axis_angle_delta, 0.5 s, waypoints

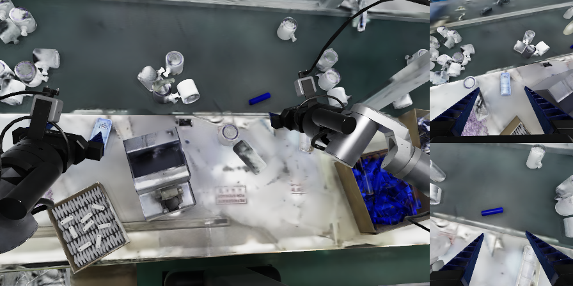R 475 -129 53, 59 16 -79, 27 -96 0, 95. L 379 411 152, 68 -15 -72, -21 -98 0, 103. Camera 144 212 824, 28 -16 -95, -5 -99 15

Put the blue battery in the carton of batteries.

right position: 3.6 3.6 -0.8; rotation: -0.01 -0.06 1.00 6.1; gripper: 9.6
left position: 0.0 0.0 0.0; gripper: 10.3
